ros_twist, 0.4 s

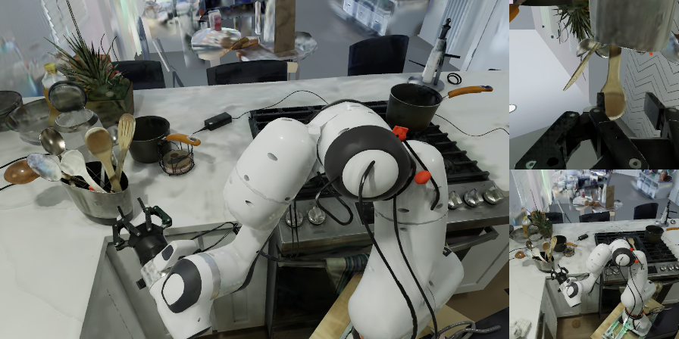R 602 220 163, 94 -24 23, 25 97 0, 43. Camera 6 438 756, 50 -58 -65, -75 -66 0

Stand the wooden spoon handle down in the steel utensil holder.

twist: {linear: {x: 0.000, y: 0.000, z: 0.000}, angular: {x: 0.00, y: 0.00, z: 0.00}}
gripper: {position: 0.042}
